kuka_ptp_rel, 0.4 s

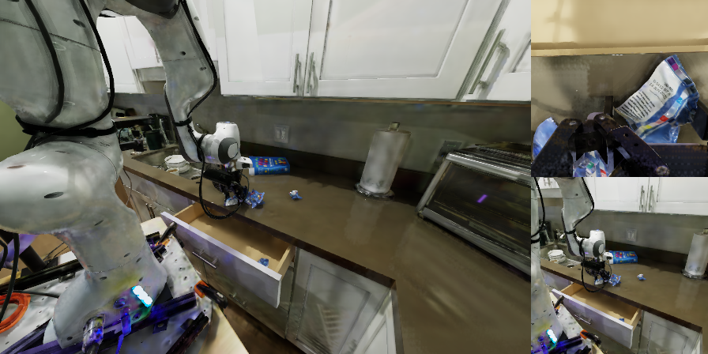R joints -17 11 31 -153 -19 161 19, 391 123 7, -1 0 -100, -23 97 0, 69. Camera 50 -421 448, 63 63 -45, 71 -70 1

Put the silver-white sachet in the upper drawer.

PTP_REL {A1 -1.67, A2 -13.78, A3 8.78, A4 -5.53, A5 22.56, A6 -5.27, A7 -13.79}
GRIP(28.5)
